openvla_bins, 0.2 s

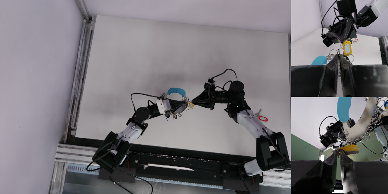R 221 18 1174, -99 -4 11, 4 74 67, 3. L 164 26 1181, 94 -33 -12, 29 92 -24, 2. Camera 1369, 0 -23 -97

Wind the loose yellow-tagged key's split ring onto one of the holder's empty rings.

129 127 128 128 128 128 0 128 128 128 128 128 128 0
